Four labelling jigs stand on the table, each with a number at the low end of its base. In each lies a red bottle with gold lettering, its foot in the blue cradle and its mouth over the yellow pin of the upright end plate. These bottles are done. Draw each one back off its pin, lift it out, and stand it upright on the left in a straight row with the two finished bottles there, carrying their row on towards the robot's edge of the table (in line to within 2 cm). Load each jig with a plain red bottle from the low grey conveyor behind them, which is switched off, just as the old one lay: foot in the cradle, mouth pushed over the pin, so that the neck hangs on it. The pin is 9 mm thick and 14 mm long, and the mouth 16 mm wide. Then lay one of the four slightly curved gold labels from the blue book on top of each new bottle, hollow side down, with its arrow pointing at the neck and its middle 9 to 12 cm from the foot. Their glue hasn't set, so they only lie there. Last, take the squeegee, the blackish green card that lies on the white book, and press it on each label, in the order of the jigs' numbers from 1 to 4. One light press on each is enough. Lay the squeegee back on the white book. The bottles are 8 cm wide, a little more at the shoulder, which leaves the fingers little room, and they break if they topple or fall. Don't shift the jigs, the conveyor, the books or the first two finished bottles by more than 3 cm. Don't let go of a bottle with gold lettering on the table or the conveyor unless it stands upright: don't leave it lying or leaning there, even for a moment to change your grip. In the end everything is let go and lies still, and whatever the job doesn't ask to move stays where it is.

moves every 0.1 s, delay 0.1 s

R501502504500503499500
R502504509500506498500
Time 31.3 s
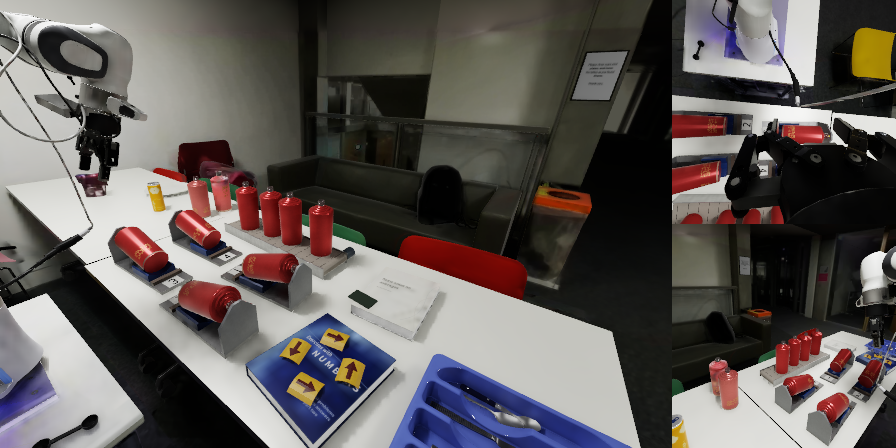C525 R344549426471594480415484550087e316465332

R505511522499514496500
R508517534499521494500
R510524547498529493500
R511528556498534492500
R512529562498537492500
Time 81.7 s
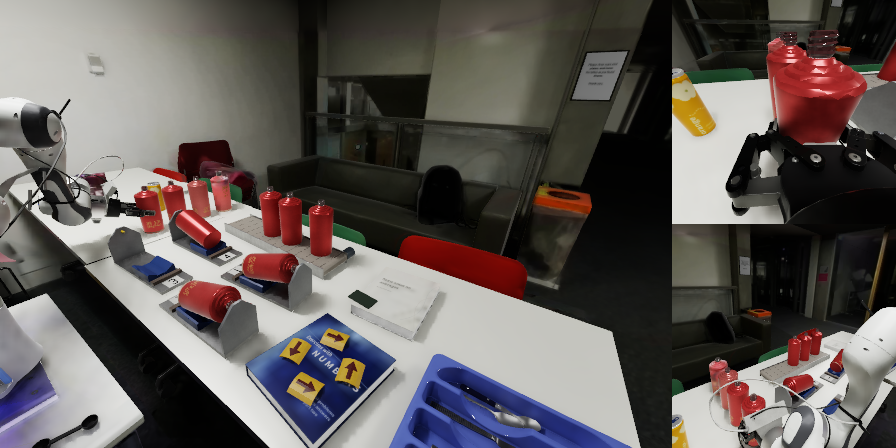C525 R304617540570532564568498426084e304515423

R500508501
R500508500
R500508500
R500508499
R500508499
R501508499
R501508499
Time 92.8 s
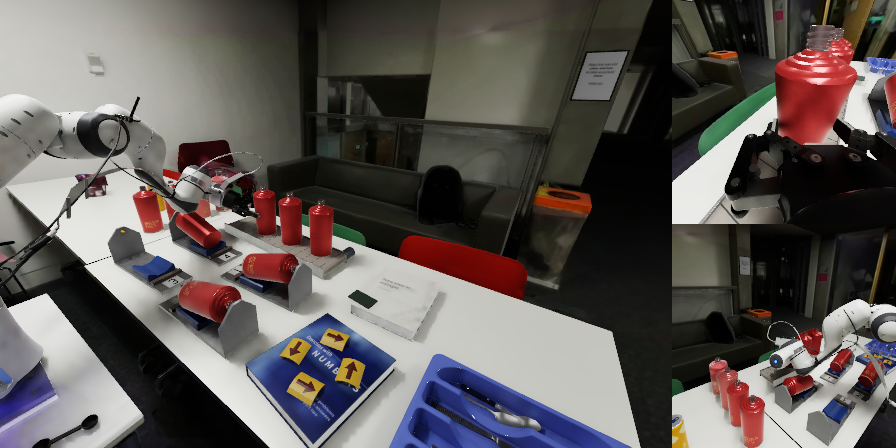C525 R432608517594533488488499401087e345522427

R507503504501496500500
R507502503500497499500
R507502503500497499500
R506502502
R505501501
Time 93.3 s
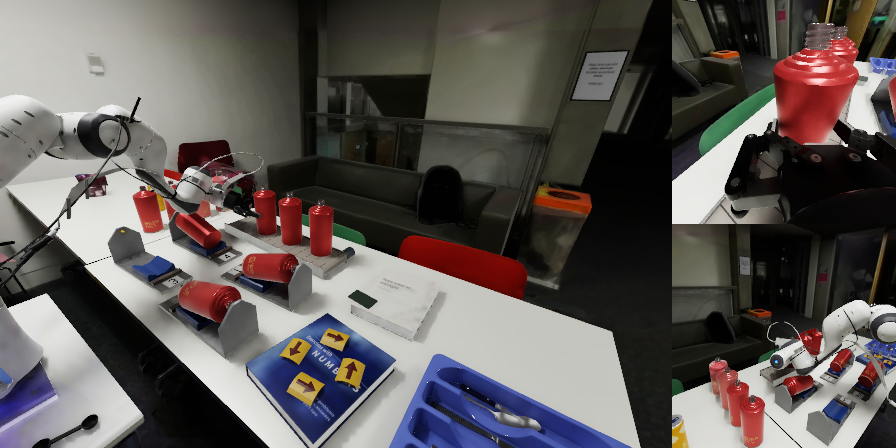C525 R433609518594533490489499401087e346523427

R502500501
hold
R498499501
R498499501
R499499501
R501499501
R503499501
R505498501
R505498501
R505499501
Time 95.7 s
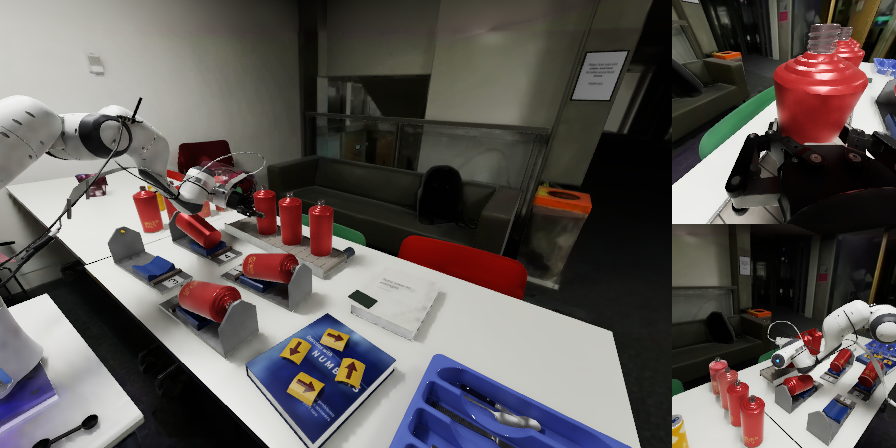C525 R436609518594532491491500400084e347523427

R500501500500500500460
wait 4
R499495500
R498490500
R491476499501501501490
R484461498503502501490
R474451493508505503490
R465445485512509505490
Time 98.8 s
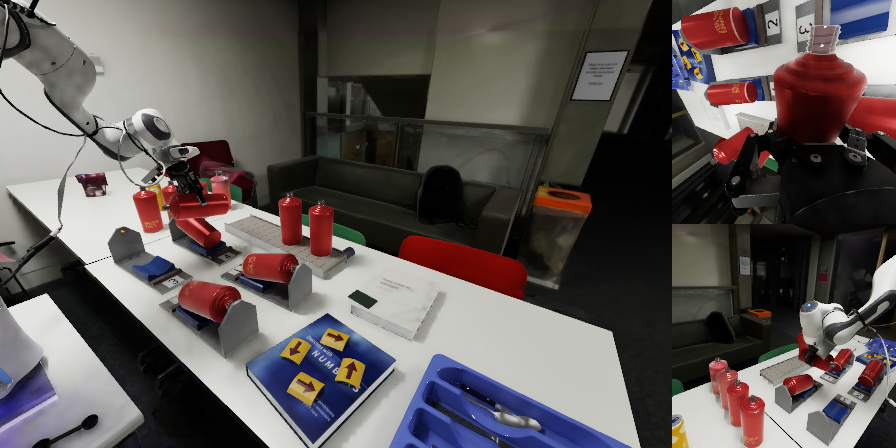C525 R383591478541589481434544561084e337473389

R460498448518544507490
R461499448517545507490
R461500449516546507490
R461501449515546507490
R462503451514545507490
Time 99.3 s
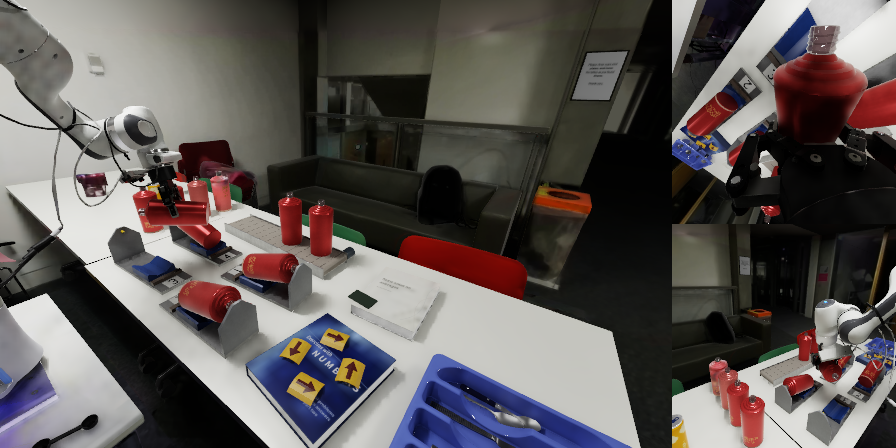C525 R371594467526595483472524593084e335468379

R462504452514545507490
R463509457513541507490
R464514461512538507490
R466523468510533506490
R467530474508529505490
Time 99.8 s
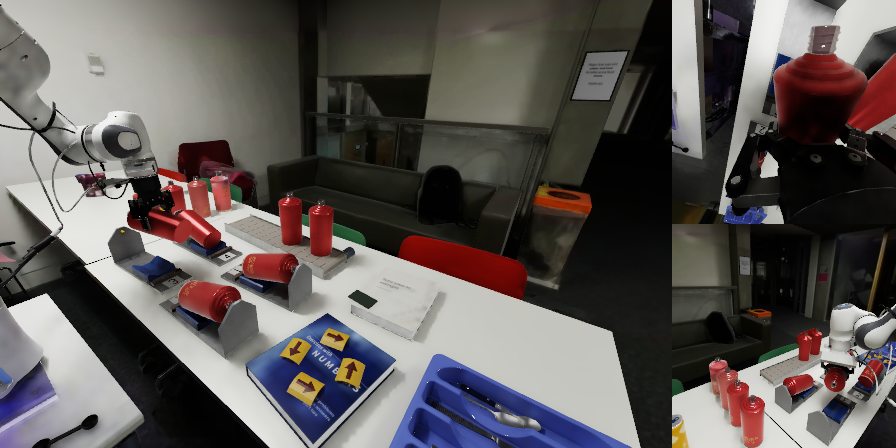C525 R358600456511599492528505596084e332465369

R469537482505523504490
R471542489503518504490
R473541495502513503490
R475539499500509503490
R478529500500506502490
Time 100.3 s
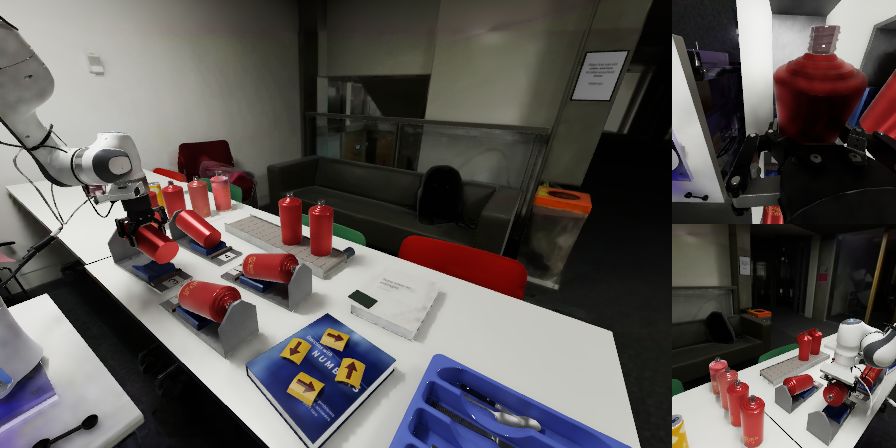C525 R349614454507600497551499586084e333466374

R482519500499503502490
R487508500
R491501499
R493497498
R493496496
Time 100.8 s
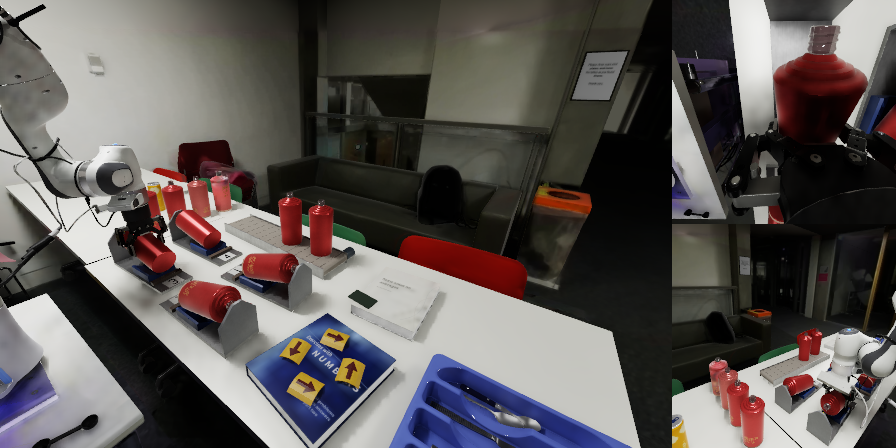C525 R346621456505600497553500585084e334469382

R494497495
R495497495
R497497495
R499497495
R500497494
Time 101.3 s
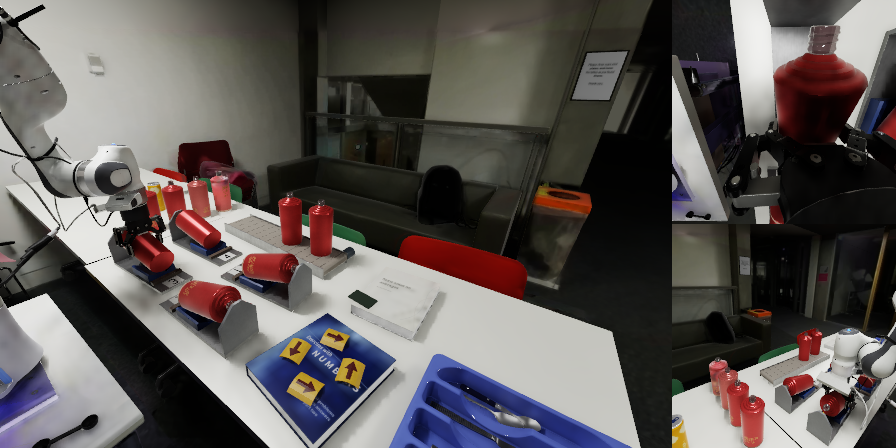C525 R344621456504600497554500584084e333469382

R501497495
R501497496
R501498497
R500499499
R500500500
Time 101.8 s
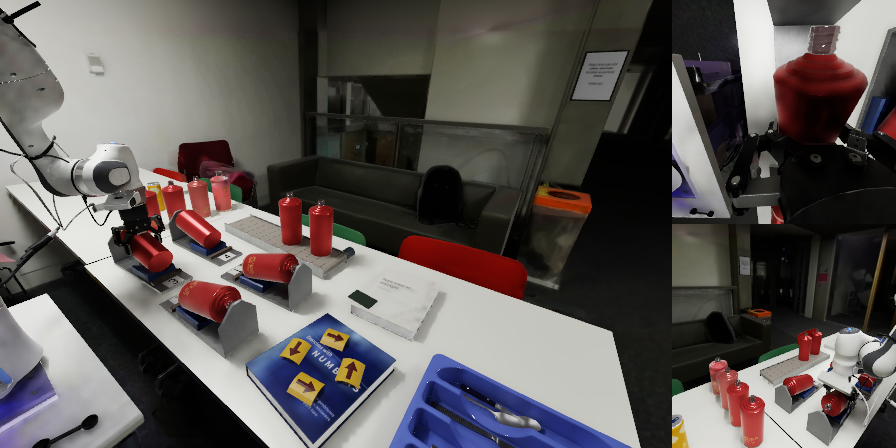C525 R344620455504600497554501584084e333469381

R500501500
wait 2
R499503502
R497505503
R495507504
R494509505
R494510505
R494510507
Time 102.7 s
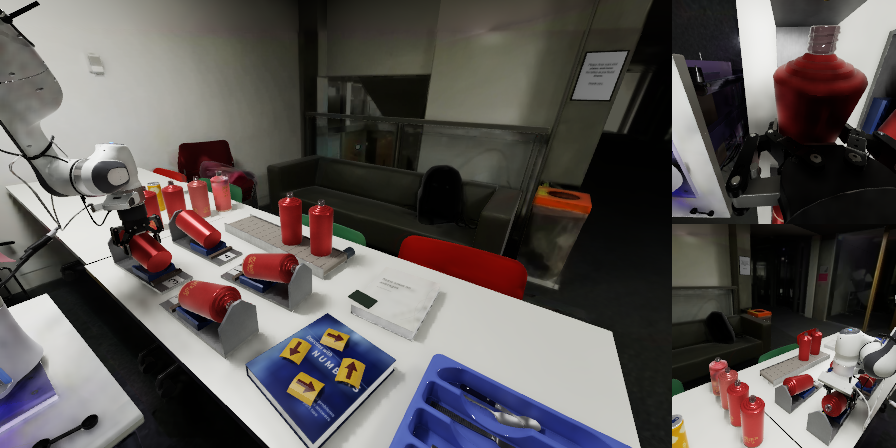C525 R343620454504600496554501584084e333468381

R493509509501500500490
R493508511
R493508512
R495507512
R497507511
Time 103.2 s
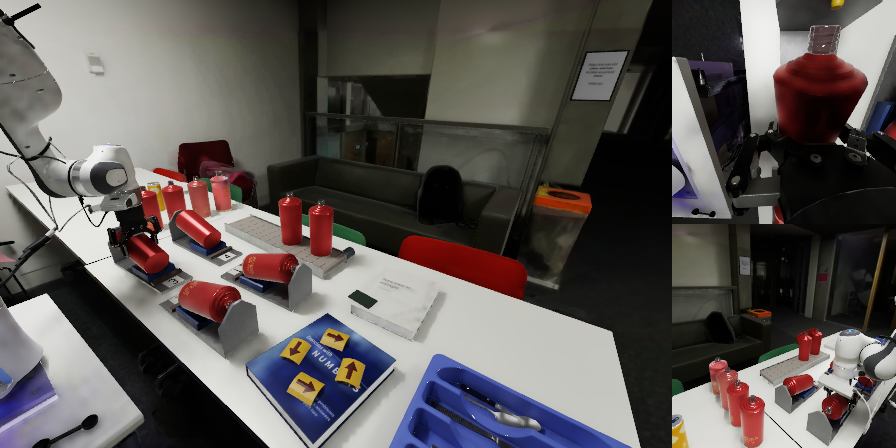C525 R341621454504600496553501585084e332469382

R499507511
R499507511
R499507511
R499507511
R500507509
R500505506
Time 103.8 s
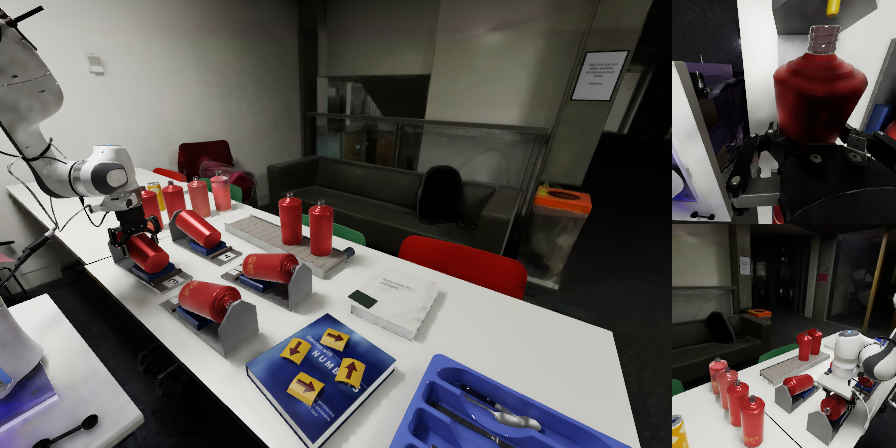C525 R340622456504600497554501584084e333469383

R501503503
hold
hold
R501498499
R501498499
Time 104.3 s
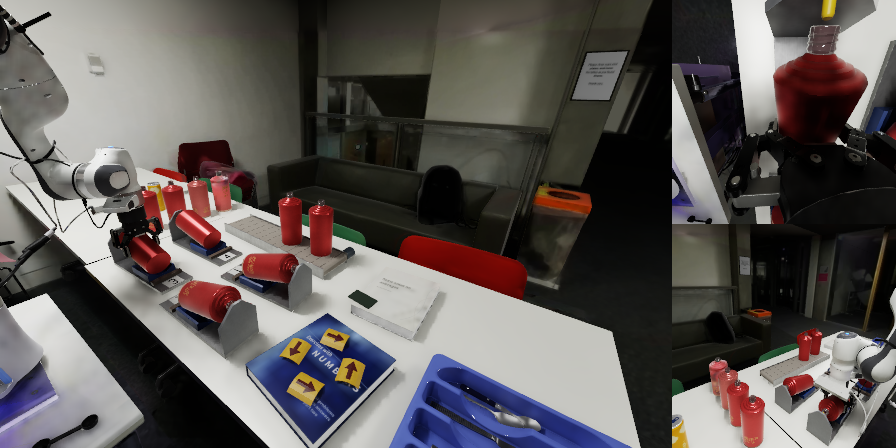C525 R340623457504600497554500584084e333470385

R501498499
R501498499
R501498499
R501498499
R501498499
R501498499
R501498499
R501498498
R501499498
R501499498
R501500497
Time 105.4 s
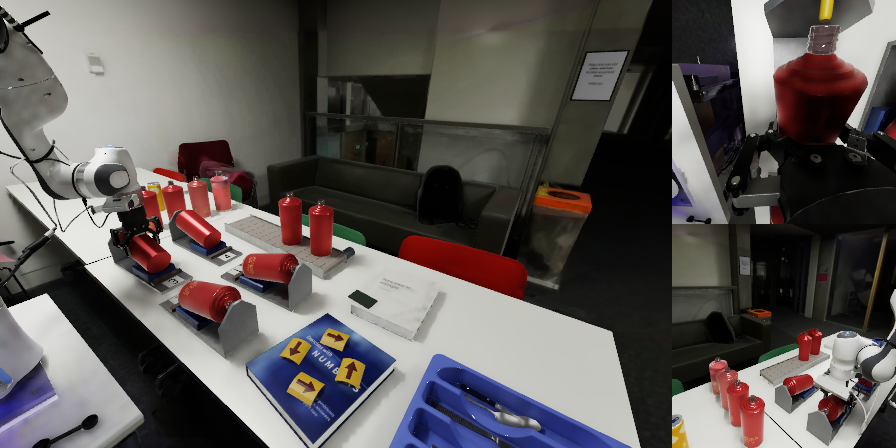C525 R340623458504600497554500584084e333470385

R501500497
R500500498
R499499499
R497498500
R495498501
R493498502
R491498503
R490499504
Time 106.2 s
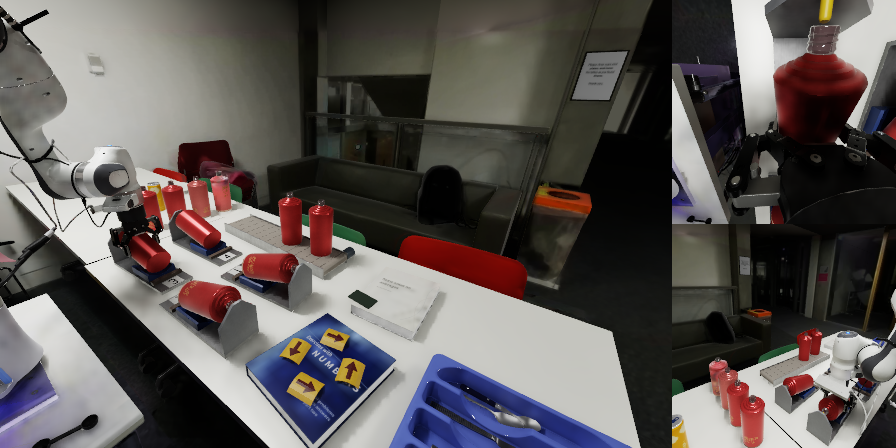C525 R340622458504600498554500584084e333470384

R489500504
R491501504
R492502504
R494503504
R494503504
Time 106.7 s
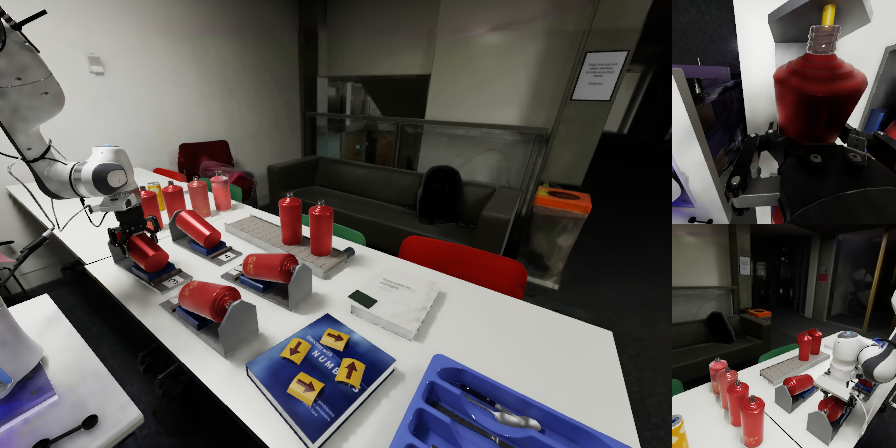C525 R339622458505600498554499584084e332470384

R494503504
R494503504
R494503504
R495503504
R495503504
R496503503
R497503502
R500503501
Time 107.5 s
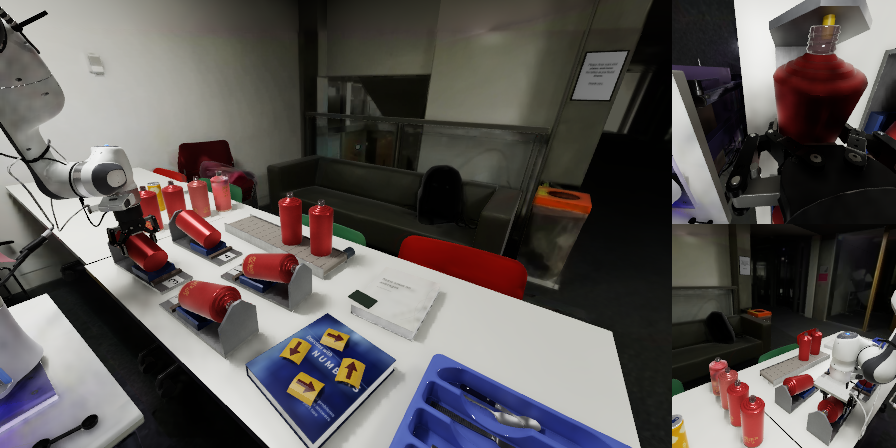C525 R337622459504600498553500585084e332470385

R501502501
R502501500
hold
hold
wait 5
R501500500501501500514
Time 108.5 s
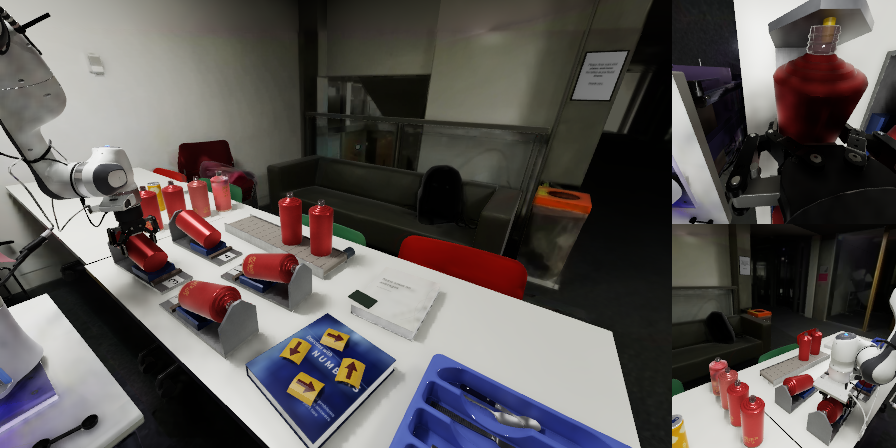C525 R337623459504600497553500585084e332471386

hold
hold
hold
hold
hold
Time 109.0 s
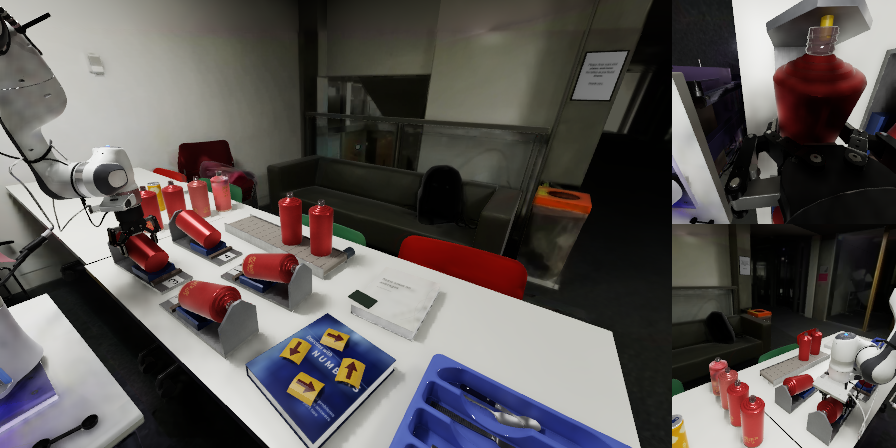C525 R337623459504600497554500584087e332471386

hold
hold
hold
hold
R500495498
